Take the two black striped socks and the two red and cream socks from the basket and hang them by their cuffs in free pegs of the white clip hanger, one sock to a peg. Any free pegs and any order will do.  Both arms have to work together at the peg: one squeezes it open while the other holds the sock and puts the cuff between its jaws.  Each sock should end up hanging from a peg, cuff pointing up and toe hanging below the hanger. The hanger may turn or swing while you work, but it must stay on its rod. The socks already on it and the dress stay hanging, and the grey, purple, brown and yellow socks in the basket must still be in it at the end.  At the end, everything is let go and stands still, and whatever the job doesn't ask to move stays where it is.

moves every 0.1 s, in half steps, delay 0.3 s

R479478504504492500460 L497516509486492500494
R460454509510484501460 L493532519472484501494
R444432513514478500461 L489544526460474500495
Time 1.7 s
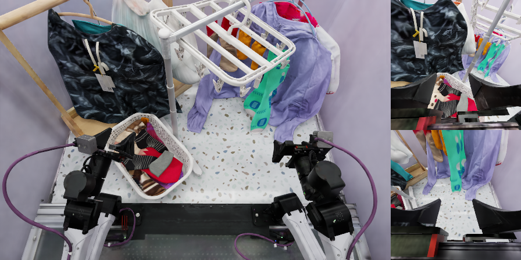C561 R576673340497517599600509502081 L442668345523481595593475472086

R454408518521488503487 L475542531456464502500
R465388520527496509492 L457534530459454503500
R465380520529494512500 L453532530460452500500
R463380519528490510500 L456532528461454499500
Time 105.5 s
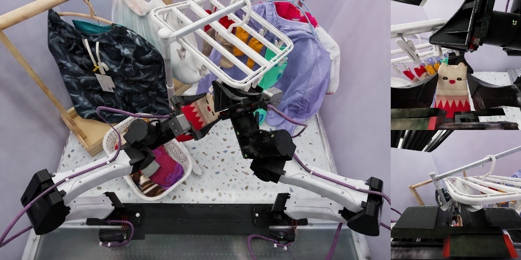C561 R515620355467451581580531552017 L513643351585462537550535421077

R504502502
R501504502
R501504502
R501504502
R504504500 L503500501
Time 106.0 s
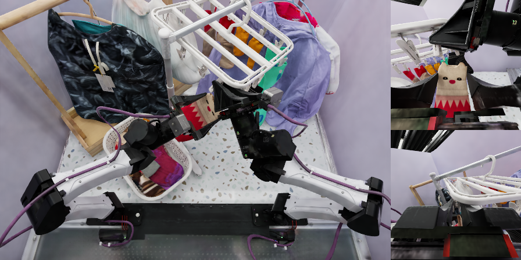C561 R516619355467450581580531552017 L513643351585462537550535421077

R504506495501502494490 L503498501
R505506492502500492490 L504494502
R505506490503500491490 L504490502
R505506490502500492490 L503488501
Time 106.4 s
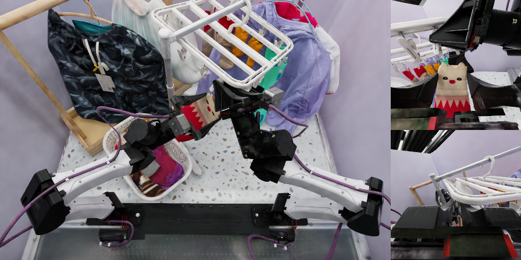C561 R516619355468450581580532551017 L513643351585462537550535421077

R502510492502498492490 L503486501
R497514495500498493490 L503484501
R492516495499498491490 L502484499
R492518495499498491490 L502482499
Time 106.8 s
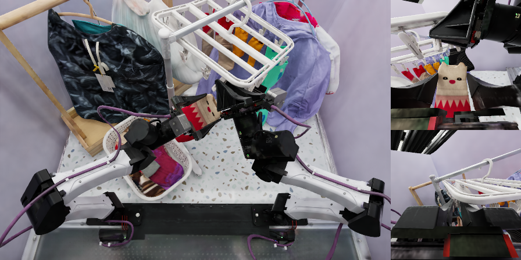C561 R518618354469449580581531551017 L513644351586464537549535420077

R492518495499498491490 L502482499
R492516495499498491490 L502482499
R492514498498498494490 L502486499
R492510498 L503494501
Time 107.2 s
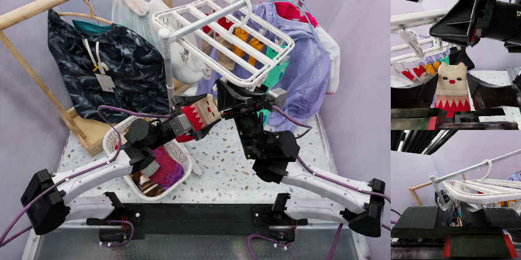C561 R518618354469449580581530550017 L513643351585463537549535420077

R493508500
R494504499
hold
L503504501
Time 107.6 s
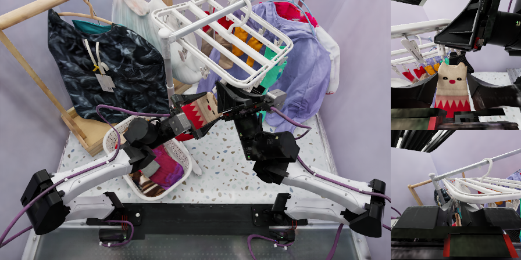C561 R517619354467450581581529551017 L513642351585462537550535421077

hold
hold
hold
hold
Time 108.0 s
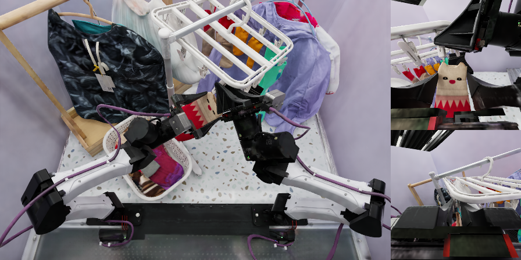C561 R517620354467451581581528551017 L514642351585463537550535421077

hold
L491496508
L482492516
L486488516
L489484512
L499474503
L507472503
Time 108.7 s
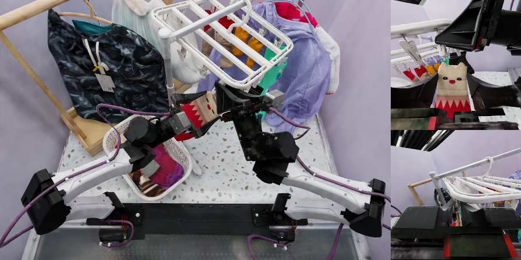C561 R517620354467451581581528551017 L512641354585462538551536422077

L509472506
L510476508494502502490
L510486508493502504490
L510492508492502505490
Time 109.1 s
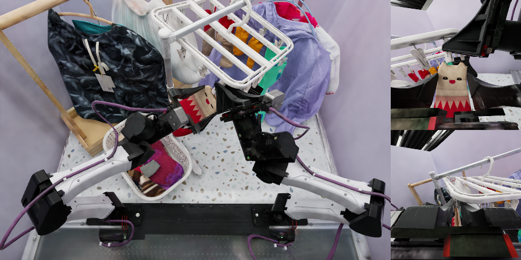C561 R517620354467451580581528551017 L512635354584459536551537422077

L508500505492502505490
L507508503492502505490
L506512501493502504490
L506510501495502503490
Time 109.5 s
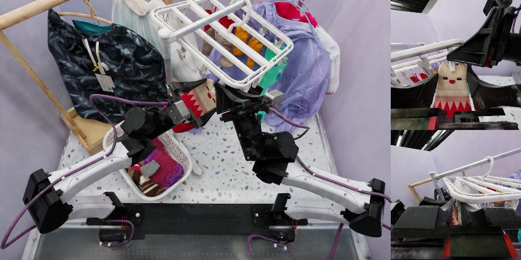C561 R517620354467451580581528551017 L513631355584460537551537422077

L504510500495502503490
L503510501495502503490
L503506501
L502504499
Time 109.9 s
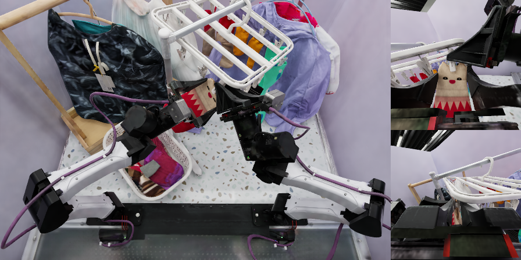C561 R517620354467451580581528551017 L513632355584461537551536422077

hold
hold
hold
R500500500500500500521
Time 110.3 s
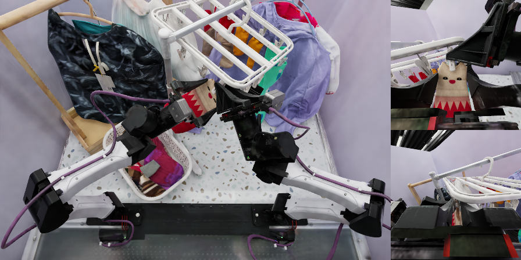C561 R517620354467451580581528551017 L514632355585462537551536421077

R500500500500500500521
R500500500500500500520
hold
L497496499
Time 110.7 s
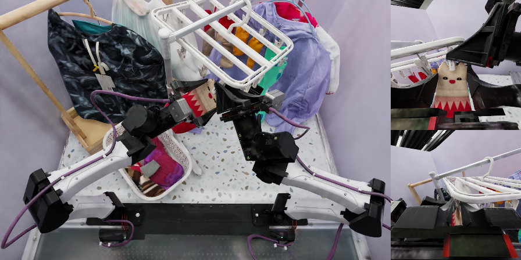C561 R517620354467451580581528551036 L514633355585463537550535421077

L497494499
L499494498
L499494498
L499496498
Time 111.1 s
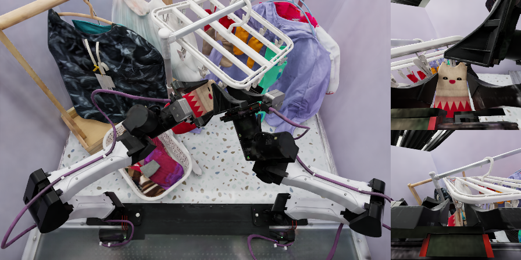C561 R517620354467451580581528551037 L514633355585463537550535421077

L497496499
L499496498
L499496498
L499496498
L499496498
L499496498
L499496498
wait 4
L498500501500500500514
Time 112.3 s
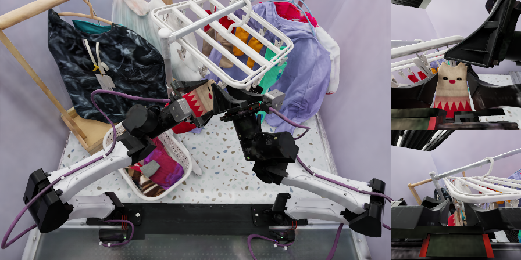C561 R517620354467451580581528551037 L514633355585462537550535421077

L498500501500500500510
L500500500500500500509
hold
L501504502
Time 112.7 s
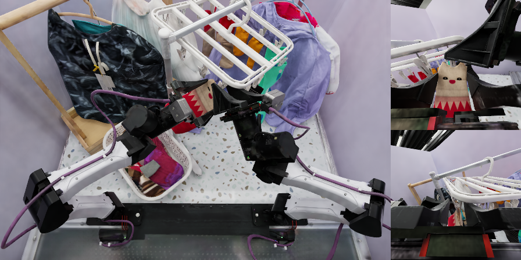C561 R517620354467451580581528551037 L514632355585462537550535421086

L501504502
L501504502
R506498491 L487516494
R508498483 L472526490
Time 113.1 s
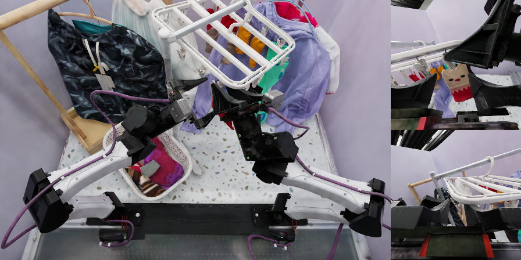C561 R517620354467451580581528551037 L514632355585462537550535421086

R514500477 L450546482494498502500
R520500475 L434558483491494504500
R522504483 L445552488489494505500
R520512487499506498500 L446558494479490509500
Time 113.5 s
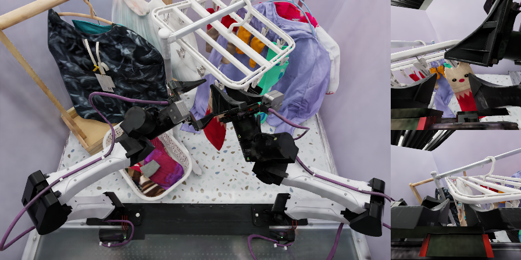C561 R516619352465450579580528553037 L511634353585462537550536421086

R518516488498508497500 L446574501468488513500
R518516491496508498500 L455586508466488517500
R521514491495510496500 L447596513460482519500
R525512491494510494500 L444604517454480520500
